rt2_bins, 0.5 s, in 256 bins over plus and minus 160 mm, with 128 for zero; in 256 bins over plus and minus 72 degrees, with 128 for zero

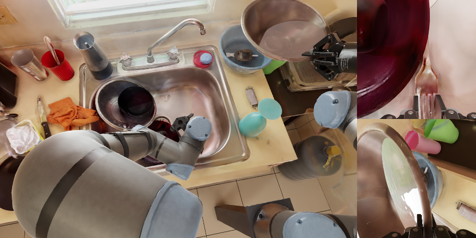R 473 -466 400, 68 20 -71, -68 -20 -70, 11. L 349 -90 14, 5 5 -100, 46 -89 -2, 25. Camera 146 -5 895, 36 -7 -93, -18 -98 0

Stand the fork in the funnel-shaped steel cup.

0 128 128 128 128 128 128 255 137 112 160 128 128 128 255
